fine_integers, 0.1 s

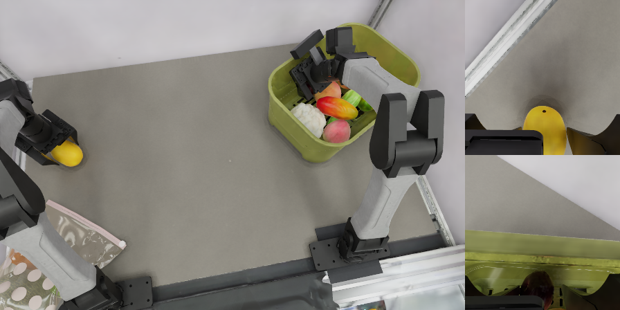R 477 -325 55, 55 23 -80, 52 -85 11, 66. L 405 409 33, 13 14 -98, 71 -71 -1, 73. Camera -10 10 826, 37 -8 -92, -19 -98 1
47694,-32494,5495,-27993,-8456,-9566,6626,40457,40902,3280,-28164,-11690,-2670,7276

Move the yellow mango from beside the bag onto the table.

47358,-32134,4831,-28027,-8440,-9247,6775,40472,40882,3211,-28300,-11522,-2709,7346
